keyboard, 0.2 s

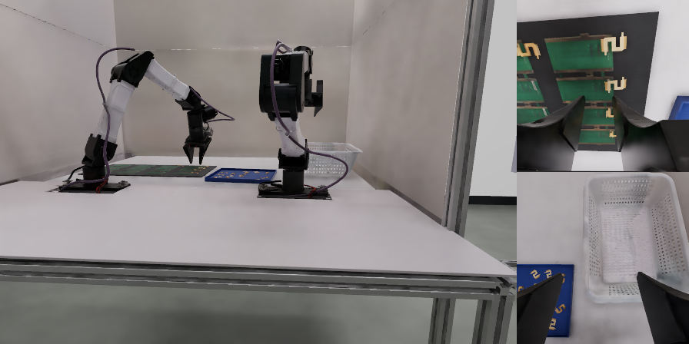R 149 -11 1114, 14 43 89, 99 0 -16, 94. L -255 184 1257, 0 93 37, 99 7 -15, 37. Camera 226, 0 18 98, 100 0 0

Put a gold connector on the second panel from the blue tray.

R> x1 L> d24 f1 s18 x1
